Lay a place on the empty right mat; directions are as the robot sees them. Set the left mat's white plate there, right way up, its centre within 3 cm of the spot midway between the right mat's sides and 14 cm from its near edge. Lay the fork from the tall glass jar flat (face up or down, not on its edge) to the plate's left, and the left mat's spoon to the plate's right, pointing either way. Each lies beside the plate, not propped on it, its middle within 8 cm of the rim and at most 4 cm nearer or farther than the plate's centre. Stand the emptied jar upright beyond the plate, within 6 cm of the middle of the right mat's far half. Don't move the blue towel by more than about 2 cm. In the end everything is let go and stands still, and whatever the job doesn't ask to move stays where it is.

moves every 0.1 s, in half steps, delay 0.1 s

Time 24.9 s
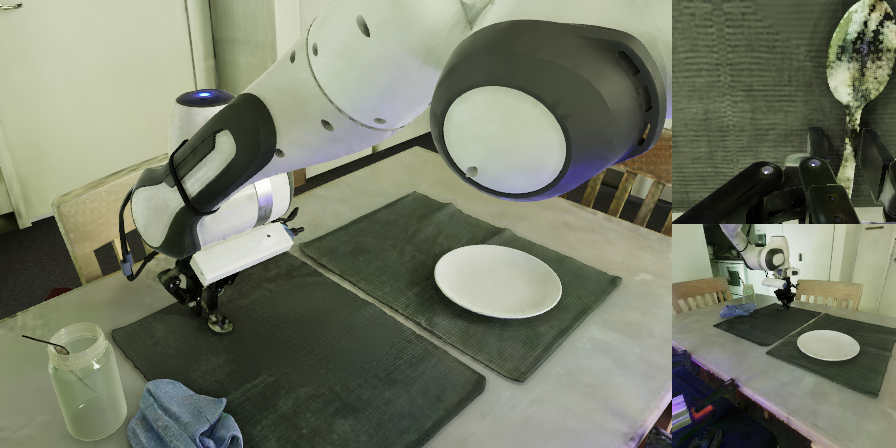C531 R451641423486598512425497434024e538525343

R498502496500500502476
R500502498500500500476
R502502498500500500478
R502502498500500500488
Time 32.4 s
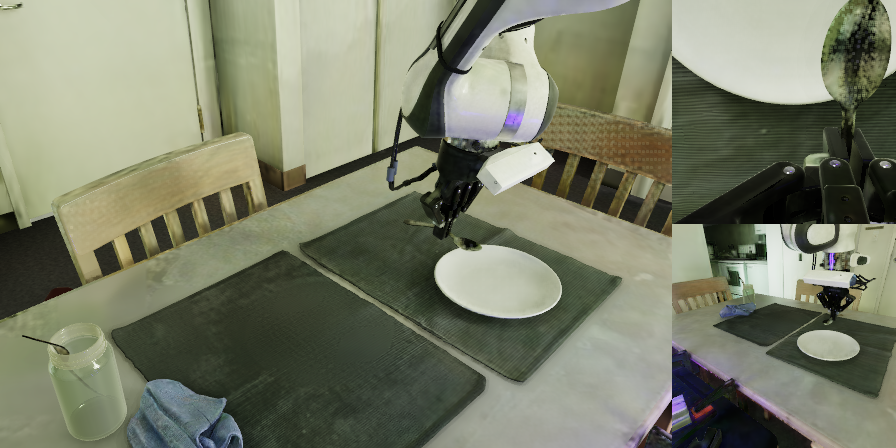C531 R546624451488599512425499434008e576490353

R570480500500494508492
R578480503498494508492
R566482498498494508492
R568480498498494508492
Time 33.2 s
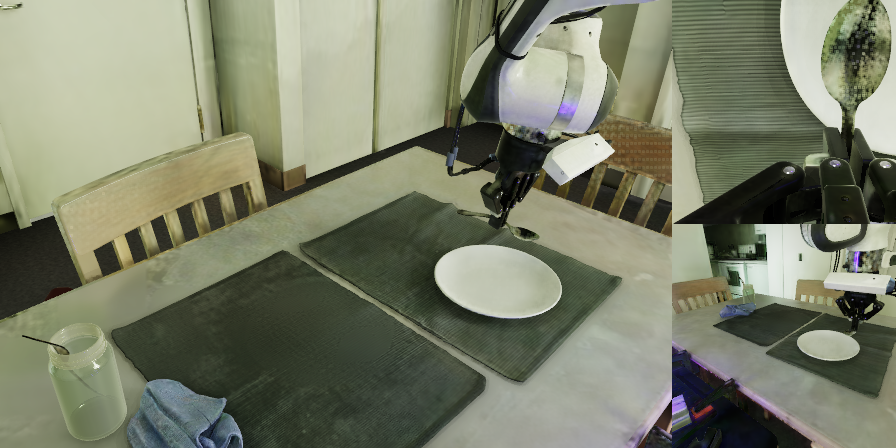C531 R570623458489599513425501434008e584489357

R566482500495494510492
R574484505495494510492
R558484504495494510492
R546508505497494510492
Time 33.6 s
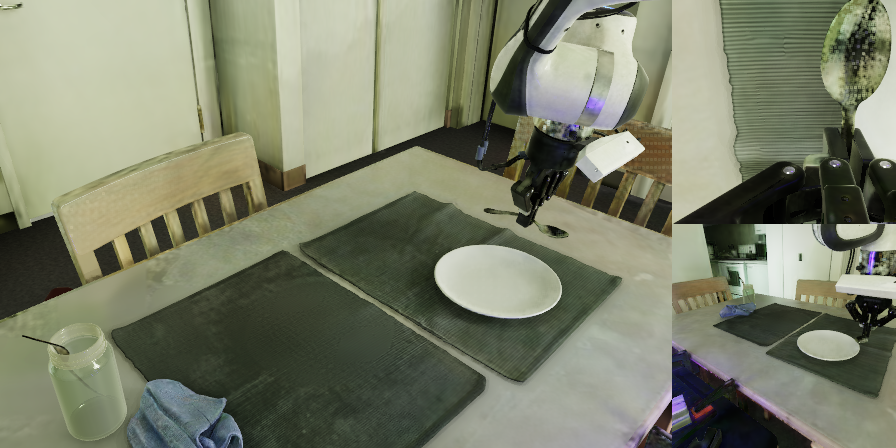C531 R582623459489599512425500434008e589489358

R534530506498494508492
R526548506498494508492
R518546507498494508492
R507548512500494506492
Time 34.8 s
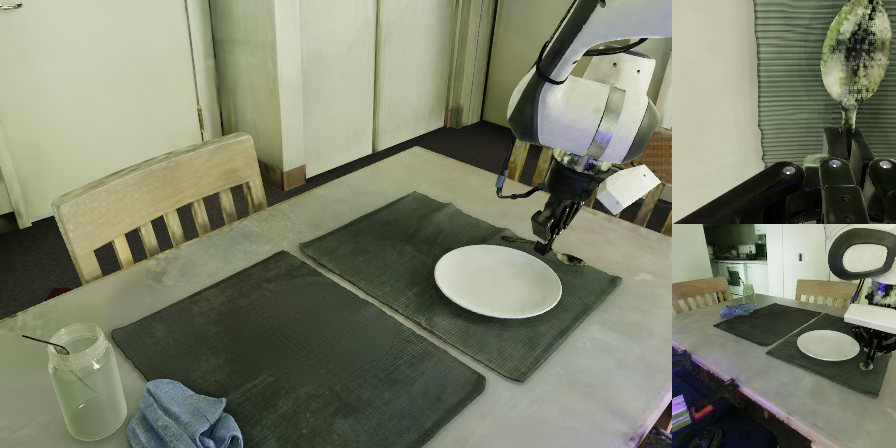C531 R590637459487599509426497433008e592496366

R495514512504496504492
R497512512504498504492
R495508512504498504516
R495504512504498506516
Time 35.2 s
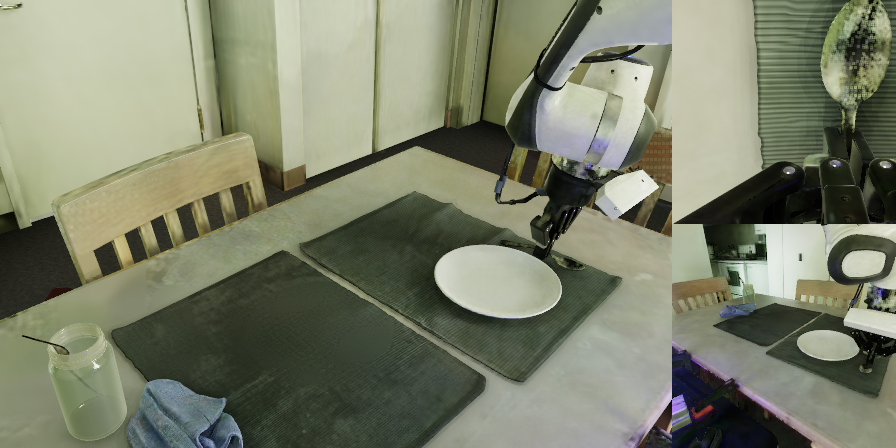C531 R590640459488599510426497433008e592498367

R495502510504496506516
R495502510504496506507
R497502510504496506500
R497502510504498506500
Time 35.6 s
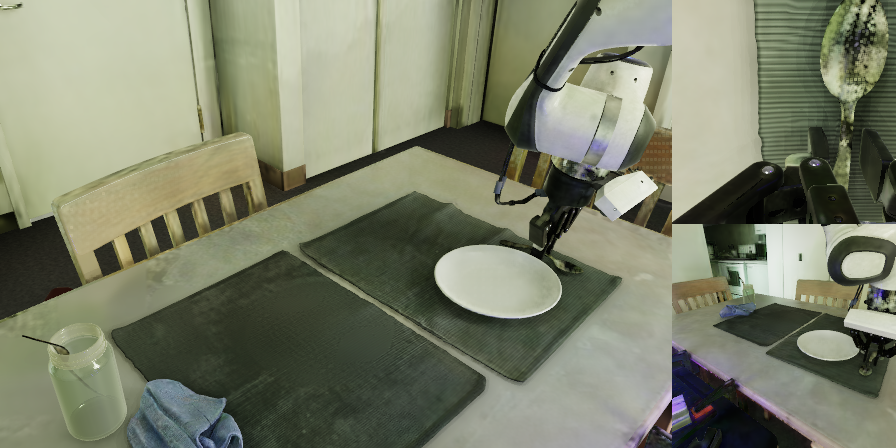C531 R590640460487599510426497432024e592498368

R498500508
R500500504
hold
hold
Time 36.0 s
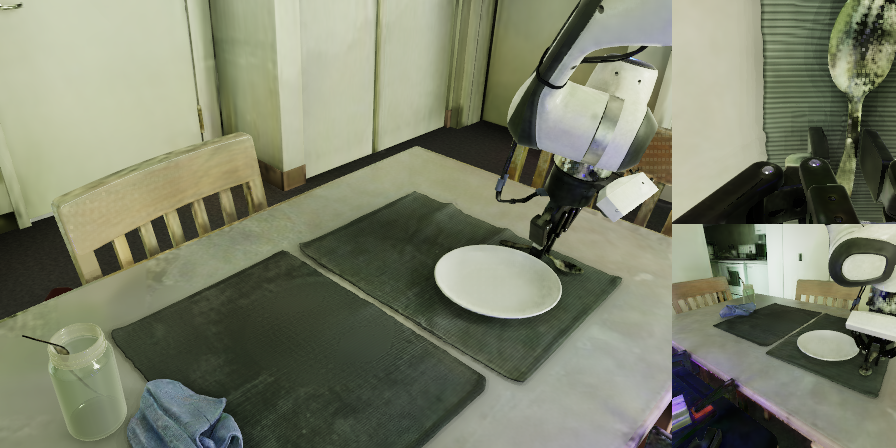C531 R590640461485598511427496432024e593498368

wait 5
R500472498
R502442498498500498500
R502396496496488492500
R501358490491476487500
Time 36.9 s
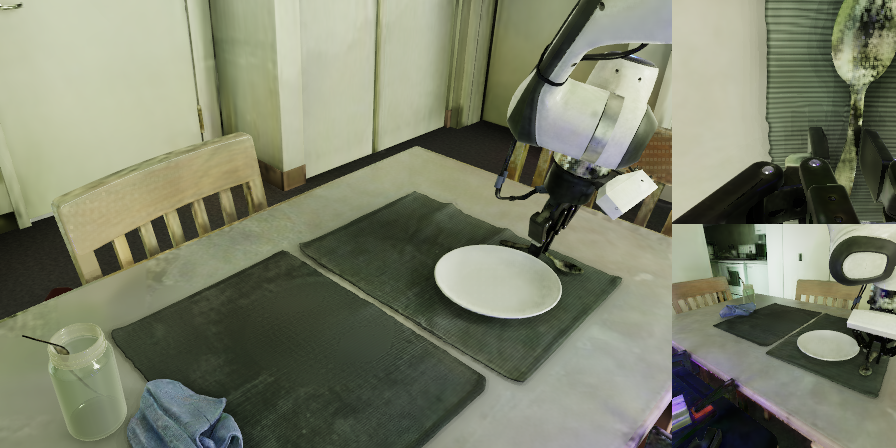C531 R590639462484598512427497432024e593498368

R474346468487468483505
R447348451485466481505
R430386434487468483509
R422422425489472485500
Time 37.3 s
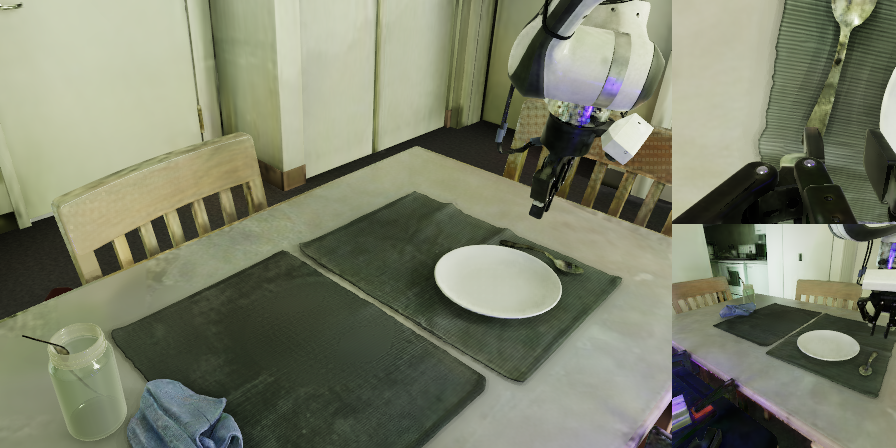C531 R585618463490599508441500419029e592489359

R429450418489474485500
R435468416491478487500
R437472418493480492500
R435472418494480496500
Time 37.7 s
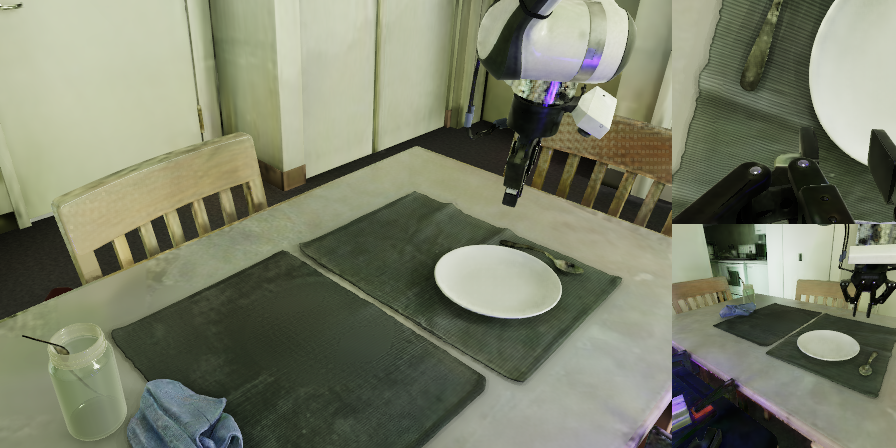C531 R571611456493600505455501411033e588484352

R456474431494486498500
R456472431496486498505
R452470431496484498505
R440470426496480498500
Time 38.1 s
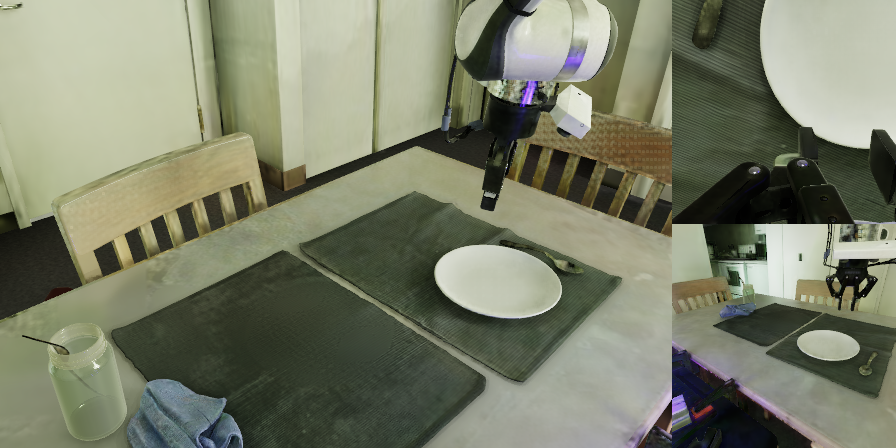C531 R561609450493600504463501407036e587482349

R454474437496484498500
R452474435498482498500
R452474433498480498500
R442472430498476498500
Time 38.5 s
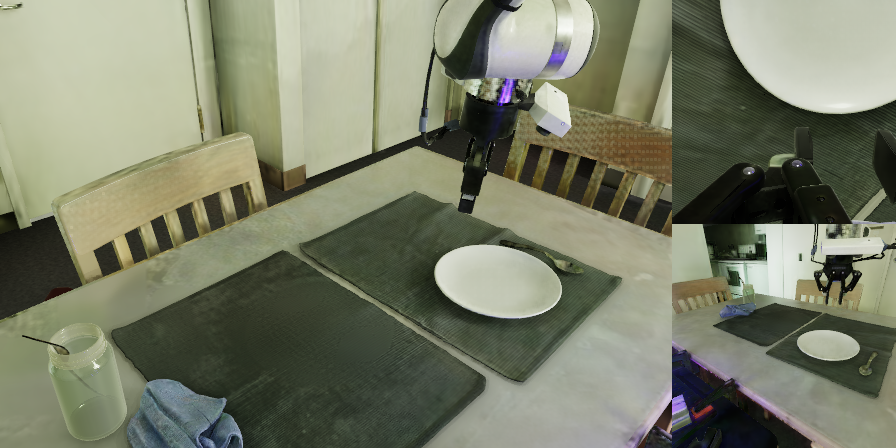C531 R551607444491600503471500404038e586480345

R458474439498482498500
R456474439498480498505
R454474437498480498505
R444474432498476498500
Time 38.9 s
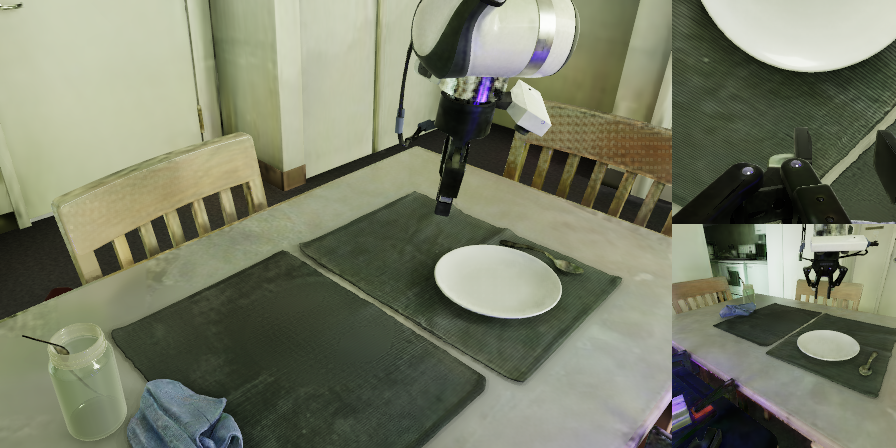C531 R540605438489599503481501402041e585479342

R459476441498482498500
R458476439498480498500
R456476437498480496500
R448474433498476498500
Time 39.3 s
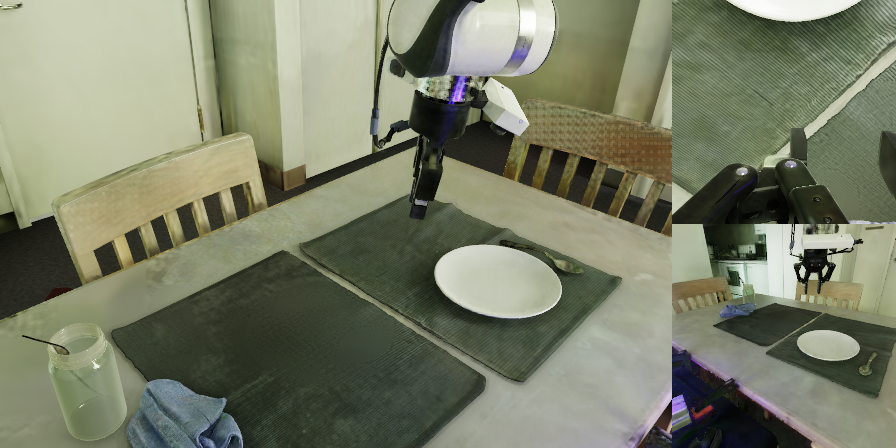C531 R530603433488599502491501400043e584478340

R463476442496482496500
R459476441496480496505
R457474441496480496505
R448472437496476496500
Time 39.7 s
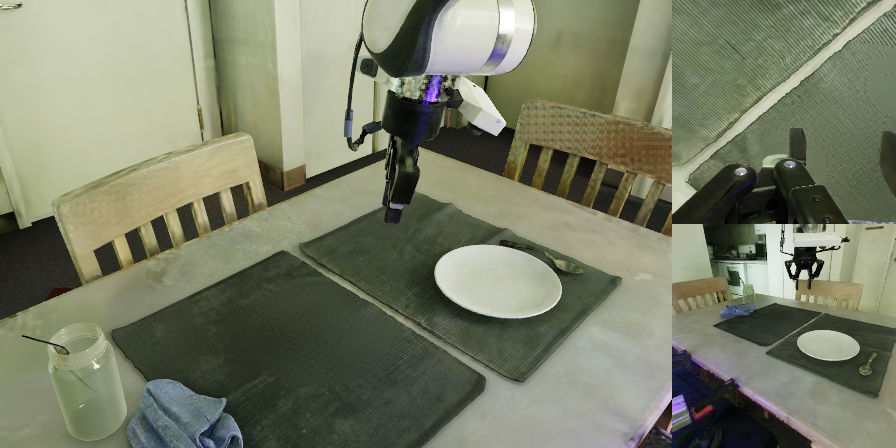C531 R520601427486599501500501400046e583477338

R461476448496482496500
R457474449496480496500
R453474451498478496500
R443472446498476496500
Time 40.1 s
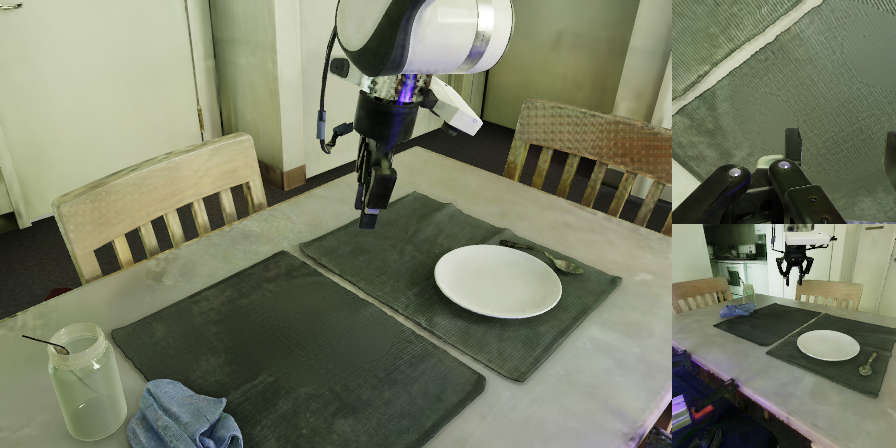C531 R510599420485599500510501401048e581477336

R459476455496482496500
R455476455496482496505
R453476455496480496505
R441476452496476496500
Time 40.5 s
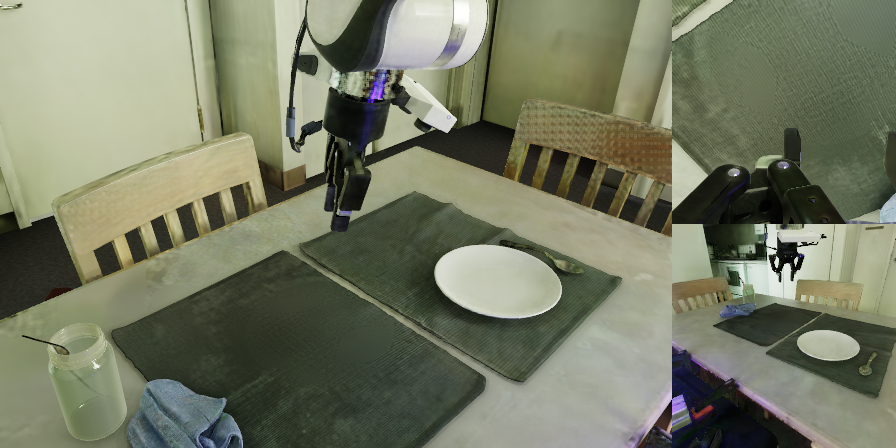C531 R500596414483599498519501402051e580477335

R454482461496480494500
R450486461496480494500
R446488461498480494500
R436488458498476496500
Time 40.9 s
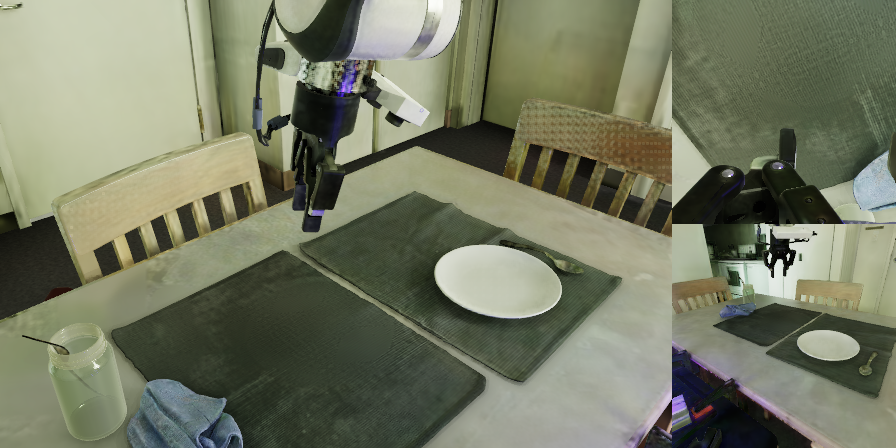C531 R492593408482598496528501404053e578477334

R452492467498482494500
R450490465496480494505
R446490465496478494505
R436488460498476494500
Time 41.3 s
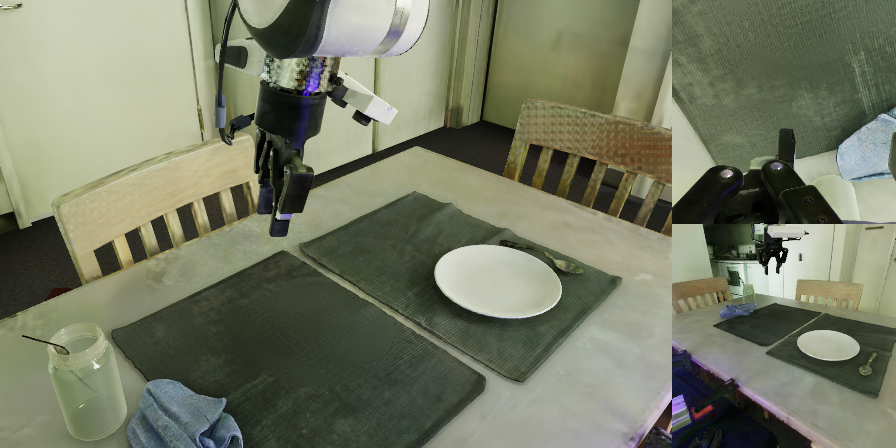C531 R481591402481598494538502408056e575478334

R452492469498482494500
R448492467498480494500
R446490467498478494500
R436488462498476494500
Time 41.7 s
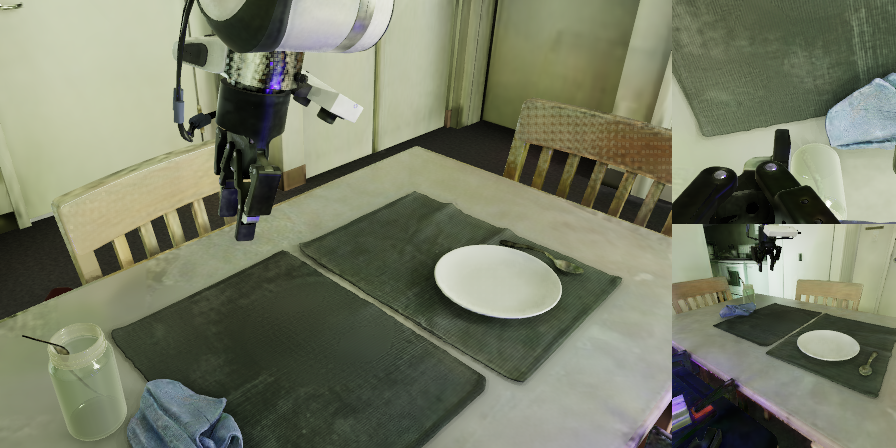C531 R471589396480598491547502412058e572480334

R452492471498482492500
R448494471498480492505
R442494468498478492505
R432492464498476494500
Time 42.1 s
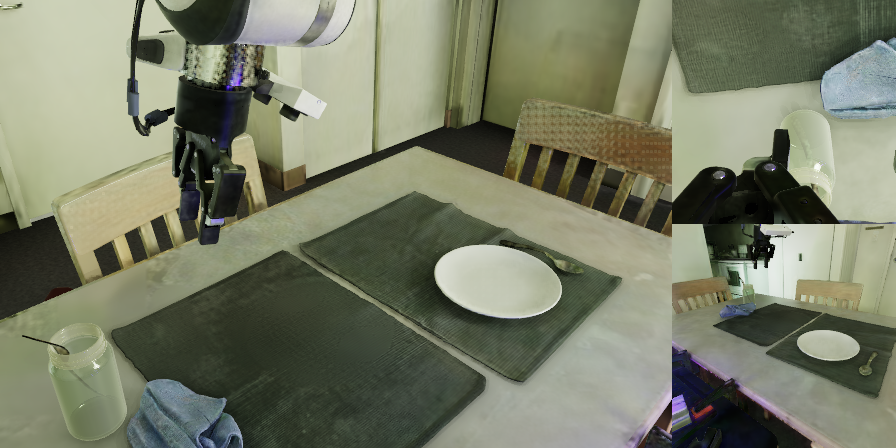C531 R462587391480597489554502416059e568482335

R448496473500482494500
R446502471500480492500
R444506469500478492500
R432506464498476492500
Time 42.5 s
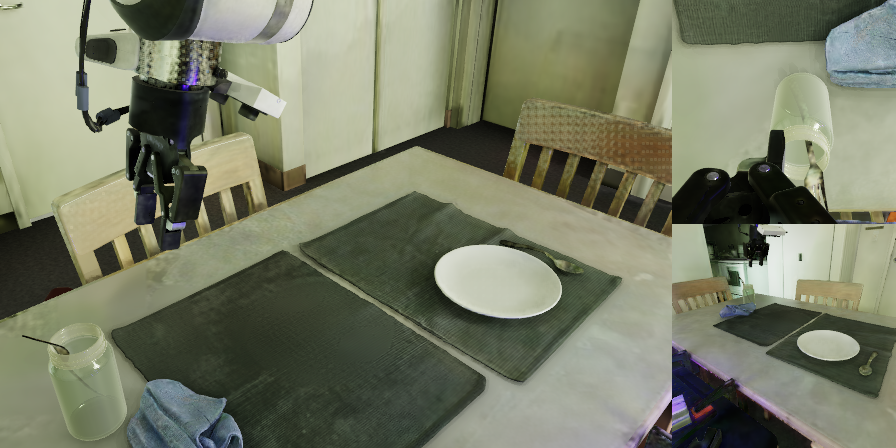C531 R451586385480597486563502423063e563486336

R448508473500482492500
R443514475500480492505
R445518475500480492505
R445520475500480494500
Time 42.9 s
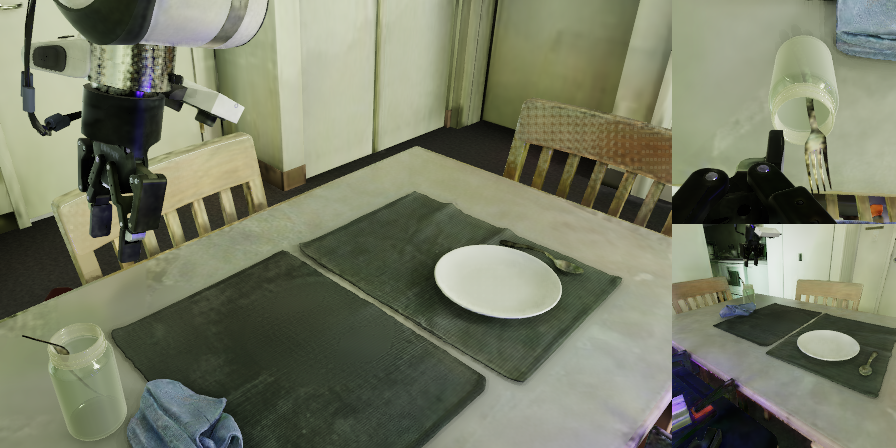C531 R441586379481597483571501429066e557492338

R449520477500482494500
R465516486502486492500
R475514490502488492500
R481512491502490492500
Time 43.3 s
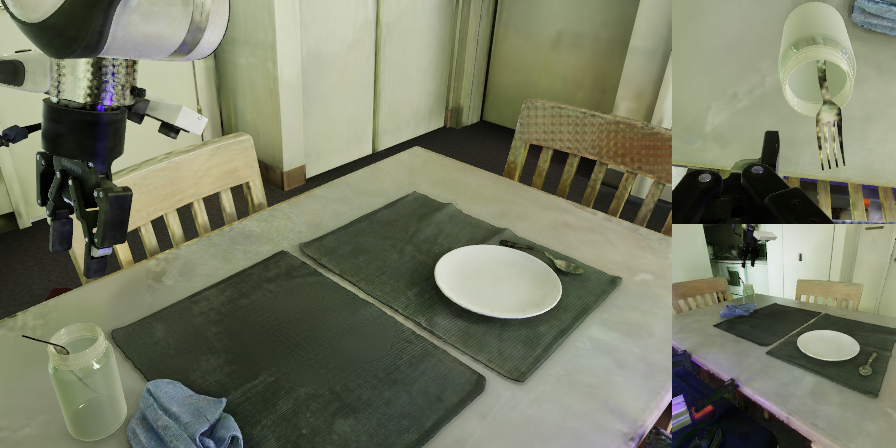C531 R434588375481596481575502434068e552497339

R485510491502490492500
R487510491502490492500
R490510493503492490500
R490512493503492490500
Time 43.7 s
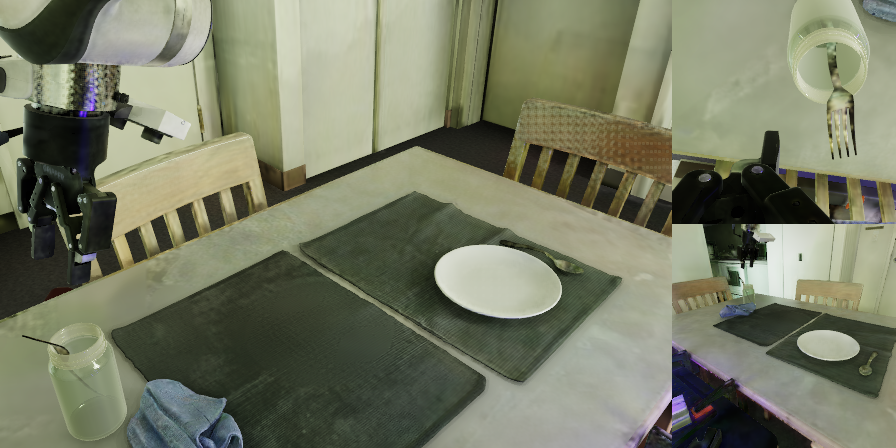C531 R429589373482596479578502438068e549501340

R492512494504492492500
R492512494504492492500
R498508494504494492500
R504506496505496490500
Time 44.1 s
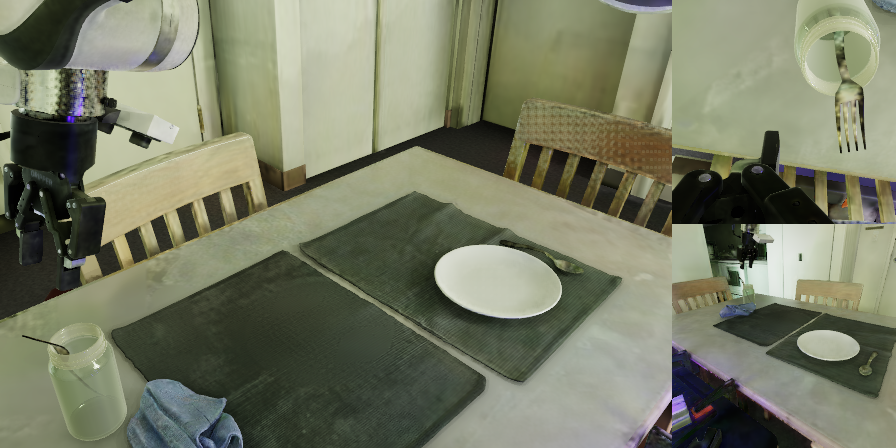C531 R427590372482596479580502440068e547504340

R508504498505498490500
R512504501503498490500
R512504501503498490500
R512506501503498490500
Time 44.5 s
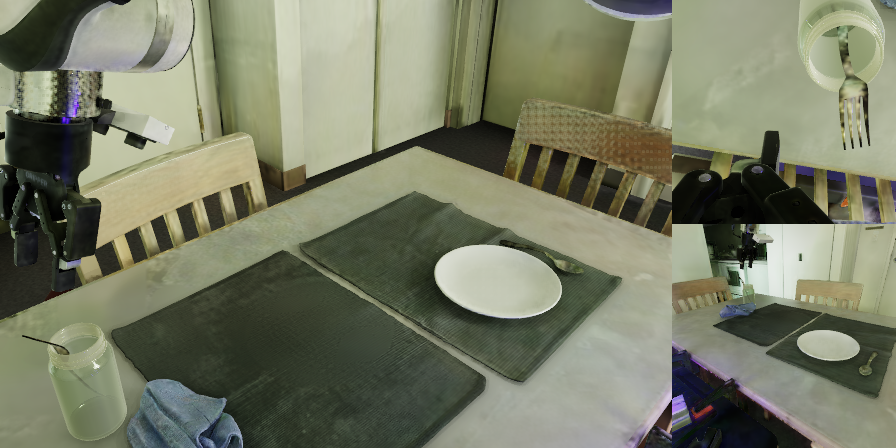C531 R426590372482596479580502440068e547505340

R508504500504500492500
R504504500504500494500
R504502500
hold
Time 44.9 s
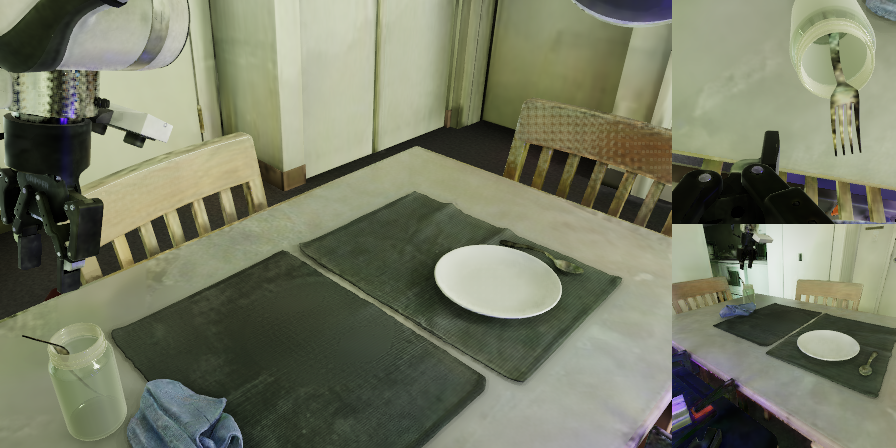C531 R427591372485597479581500442068e546506340

R502500504
hold
hold
hold
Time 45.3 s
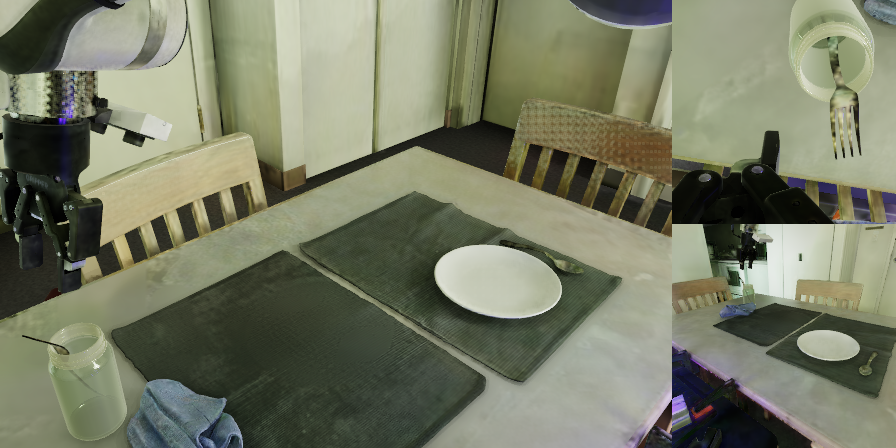C531 R427591372486597481581500441068e546506339

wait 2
R499508490502494500500
R499518484504486498500
R496532472508474496500
R494542464510464495500
R492548463510464495500
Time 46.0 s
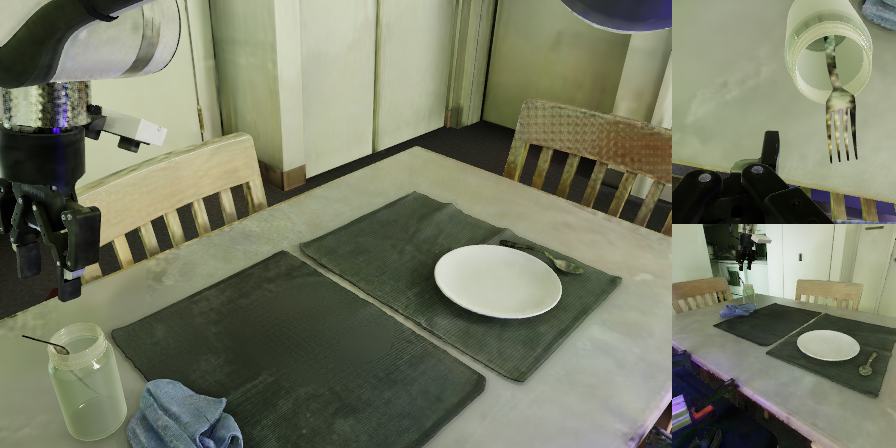C531 R427593370489598483584500445068e545507338

R492548469508466496500
R491552481504476498500
R493554490502484500500
R494546498500488502500
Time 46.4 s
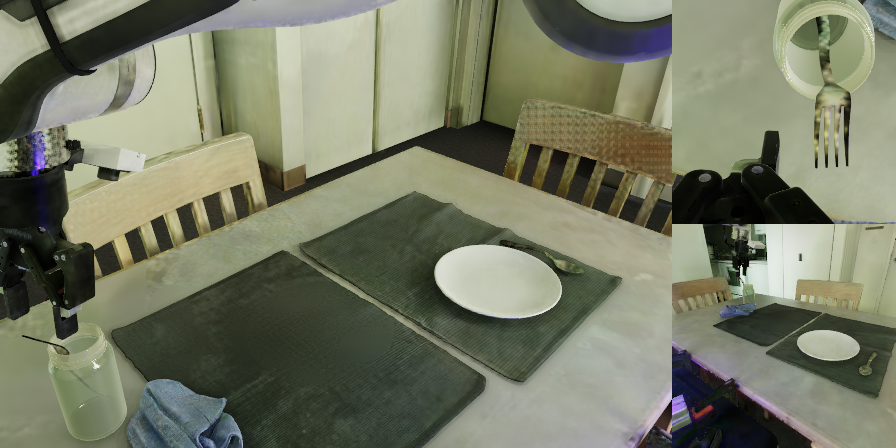C531 R427601364495599486590498456068e542510336

R492536502500492504500
R488524505502492506500
R486516505502494508500
R486510505502494508482
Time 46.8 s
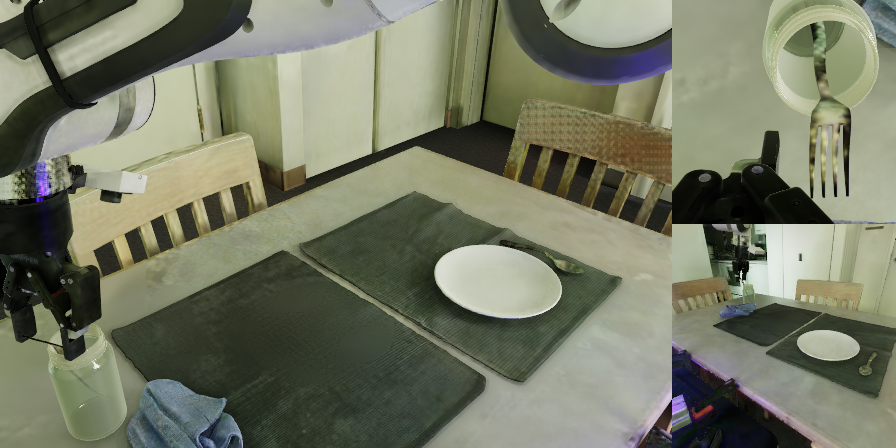C531 R427607363497599485591496458068e540512336

R488506503502494508482
R488504503502494506484
R490502503502494506494
R490502503502494506500
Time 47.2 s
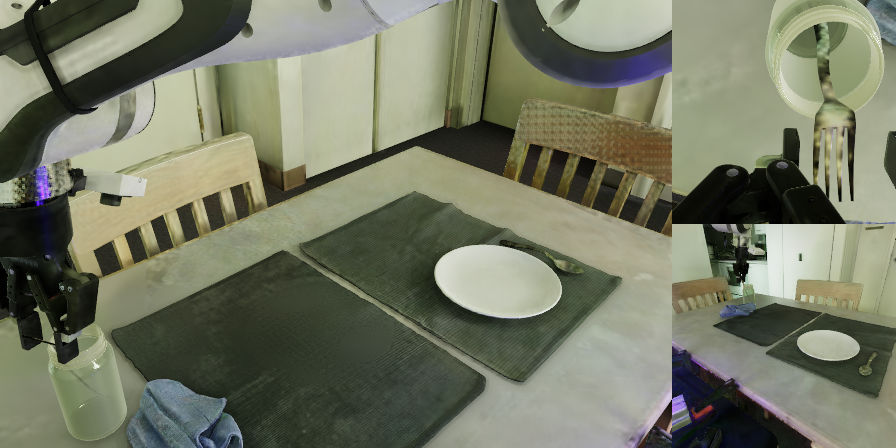C531 R427607363497599485591497458050e540513337

R490502503502494506500
R492502504500494506500
R496502502
hold
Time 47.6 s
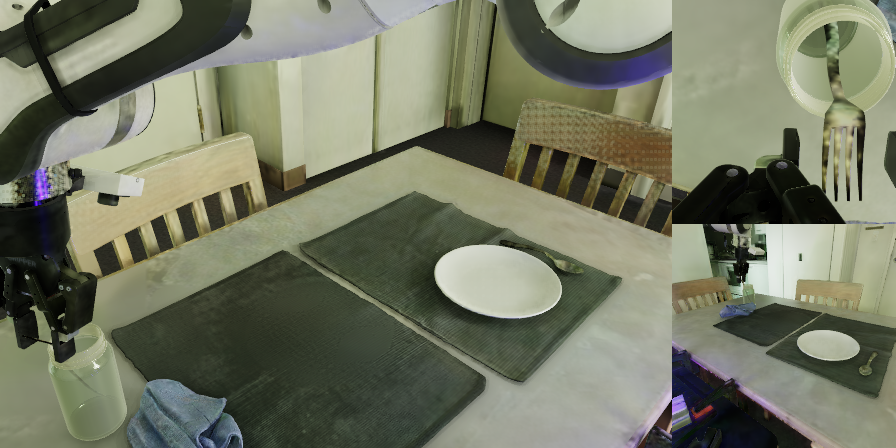C531 R426607364495599486591499459050e540513336

hold
hold
R502500498498500500482
R502500498498502500482
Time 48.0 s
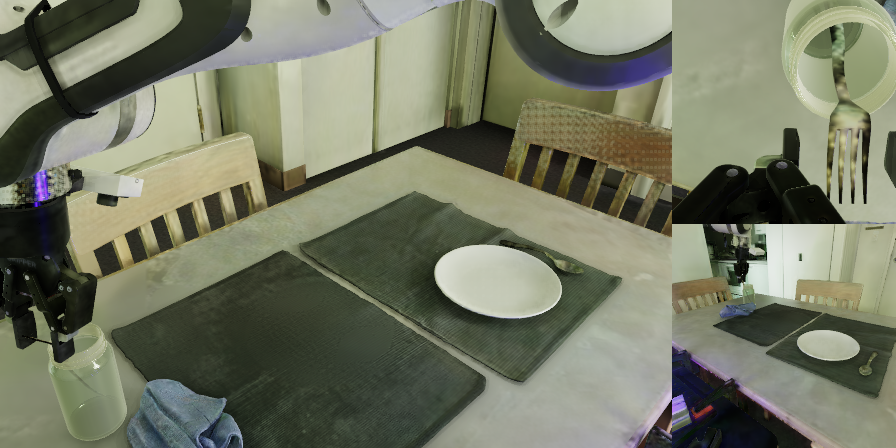C531 R425608364494599486592500461050e540513337

R502500498498502500484
R502500498498502500494
hold
hold
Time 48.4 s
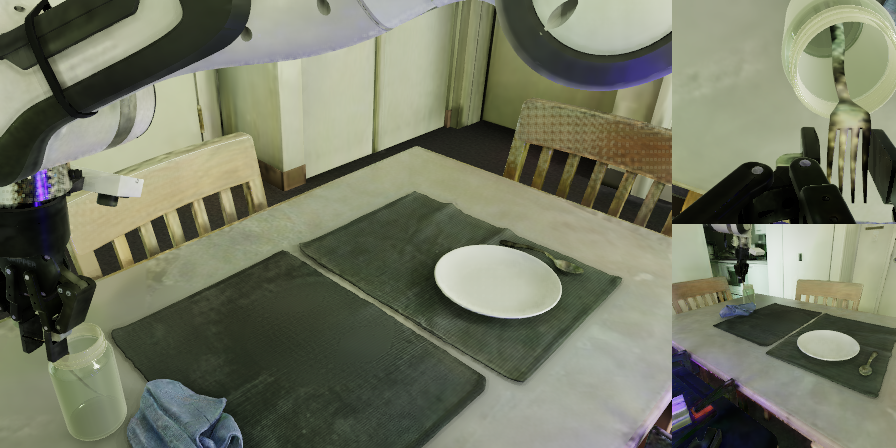C531 R425608364494599486592500461032e540513337

hold
hold
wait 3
R500498498500500500468
R500498498500500500468
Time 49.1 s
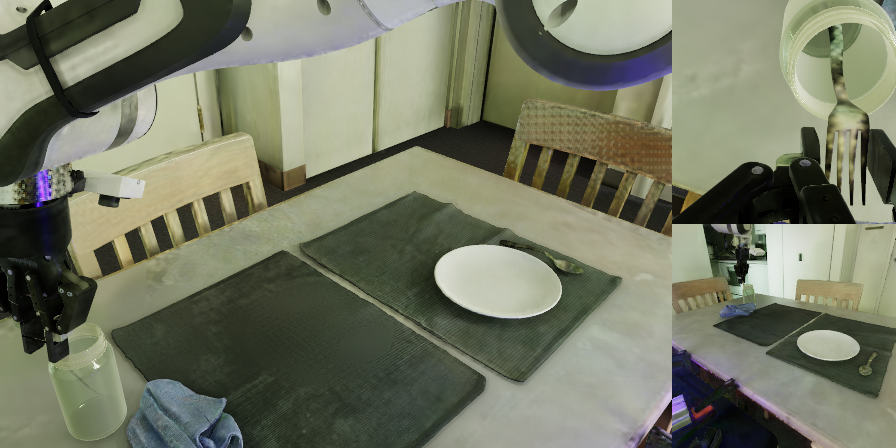C531 R426608364494599486592499460030e540513337

R500498498500500500471
R500498498500500500477
R502498498500500500477
R500498498500500500477
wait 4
R500476496
R498456494
R497430490
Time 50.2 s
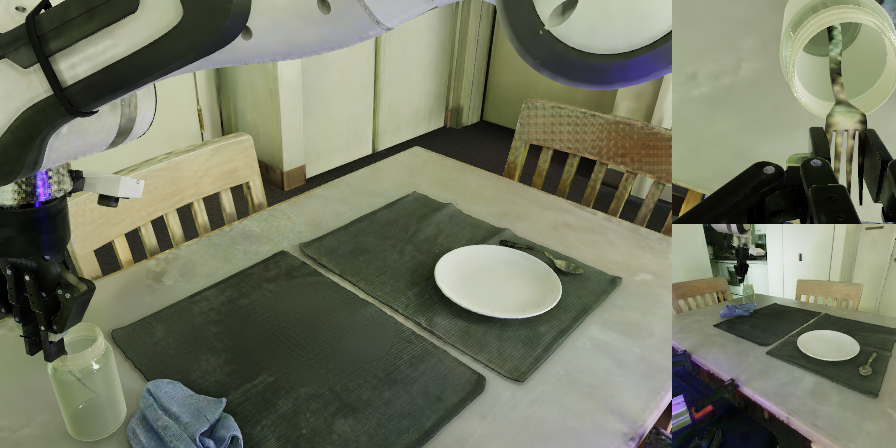C531 R425607364494599486592500460023e540513337

R497410486
R497392480
R495380478
R494372474
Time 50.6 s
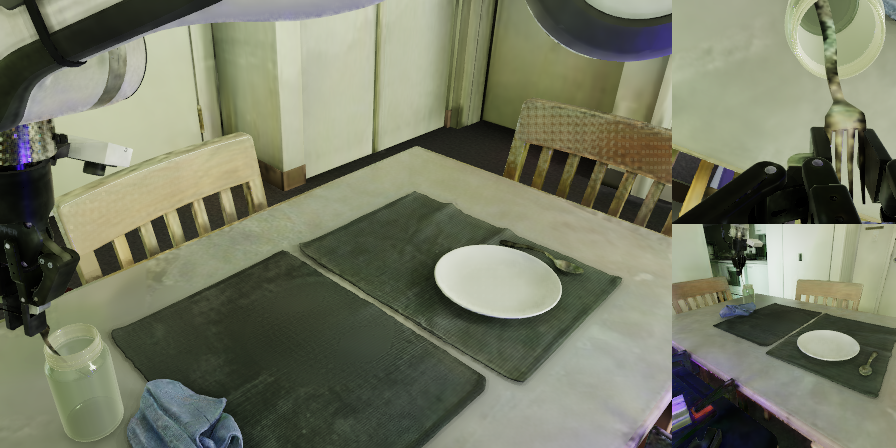C531 R424595362492599486592501461022e542509335

R490370473
R489388475
R491406479
R495442490
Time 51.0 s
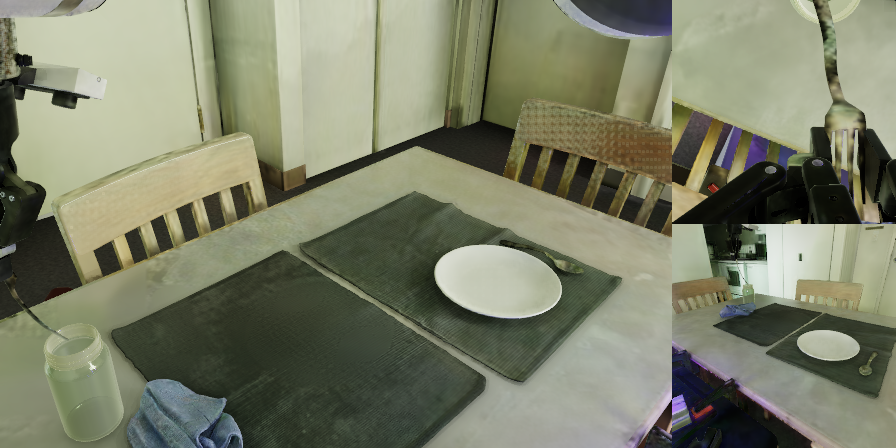C531 R422577358492599485592501461022e542506333

R496472496
R500492502
hold
R500502504
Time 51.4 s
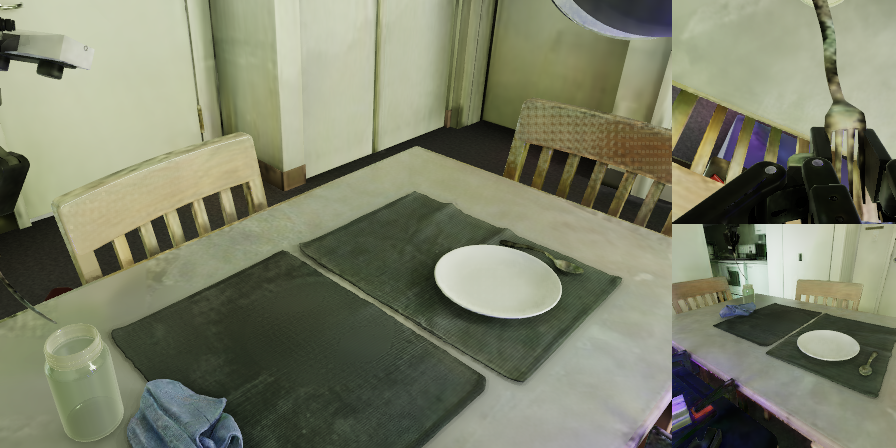C531 R422571356492599485592501462022e542506332

R500502504
R496500504
R492496506
R492492507
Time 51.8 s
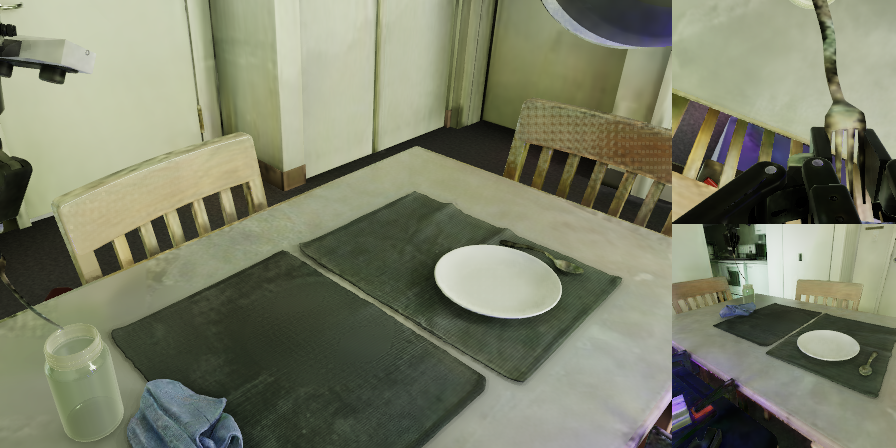C531 R423572356495599484592499461022e541507332

R494492508
R496494506
R500496504
hold
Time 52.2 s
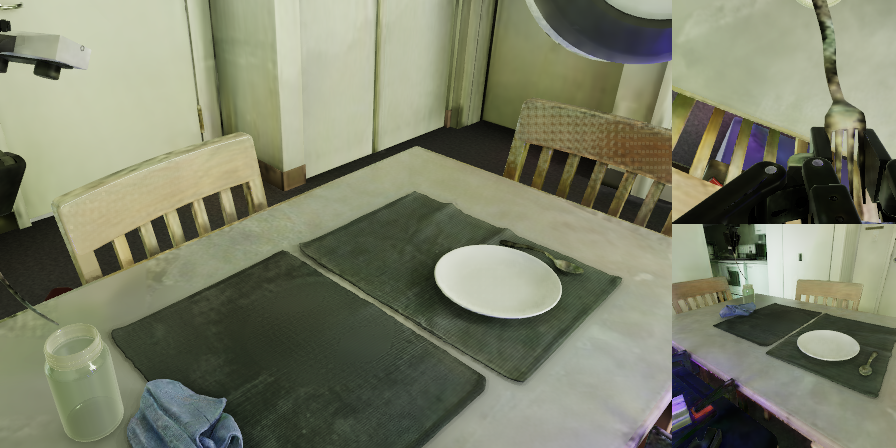C531 R421571356494599485592499460022e540509332

hold
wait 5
R519506511504508498490
R539508522506516496490
R562512536510526495490
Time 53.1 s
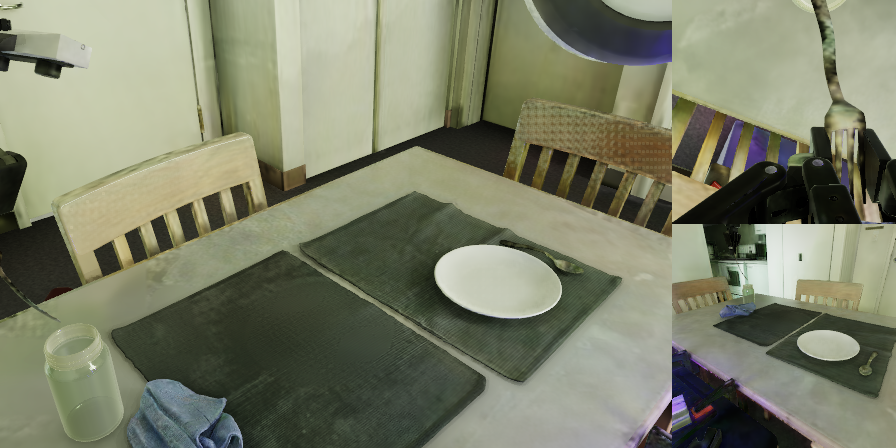C531 R422571357494599486591499460021e540509332

R579510547514532493490
R584506543512530495490
R592506544512532495490
R598510544514534495490
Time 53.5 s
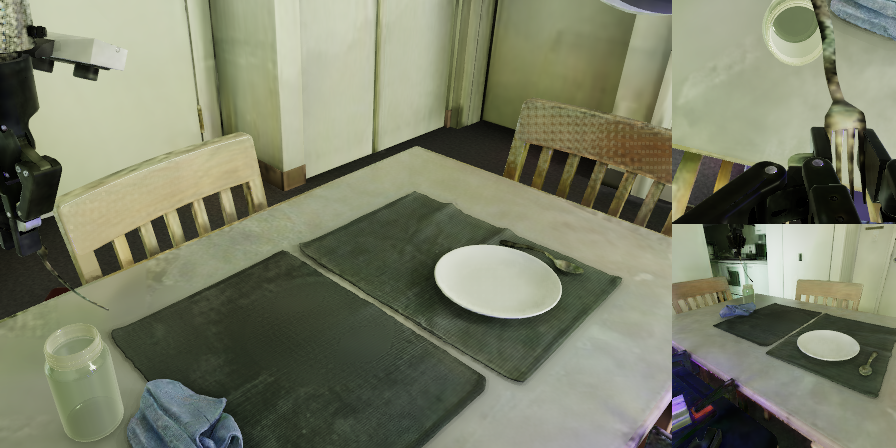C531 R428574364498600492585498447021e544502332

R592510538514532495490
R594514538512534493490
R594516538512536493490
R584514535510532495490
